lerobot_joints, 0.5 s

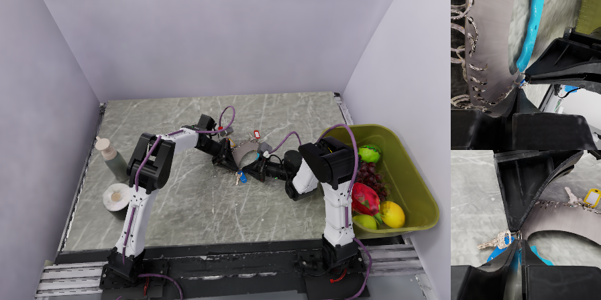R joints 16 124 33 80 -49 -7, 348 -71 35, 40 91 -13, 92 -40 -2, 4. L joints -26 140 99 -29 55 -22, 361 -34 30, -18 -83 -53, -17 -50 85, 2. Camera -141 19 881, 57 -2 -82, -6 -100 -2
{"right_j1.pos": 16.2, "right_j2.pos": 124.0, "right_j3.pos": 32.6, "right_j4.pos": 80.2, "right_j5.pos": -49.2, "right_j6.pos": -7.3, "right_grip.pos": 5, "left_j1.pos": -25.9, "left_j2.pos": 139.7, "left_j3.pos": 99.1, "left_j4.pos": -28.5, "left_j5.pos": 55.1, "left_j6.pos": -22.0, "left_grip.pos": 2}

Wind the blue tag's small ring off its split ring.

{"right_j1.pos": 16.1, "right_j2.pos": 124.3, "right_j3.pos": 31.9, "right_j4.pos": 82.0, "right_j5.pos": -49.3, "right_j6.pos": -6.6, "right_grip.pos": 1, "left_j1.pos": -26.0, "left_j2.pos": 139.6, "left_j3.pos": 99.7, "left_j4.pos": -29.1, "left_j5.pos": 56.9, "left_j6.pos": -22.3, "left_grip.pos": 0}
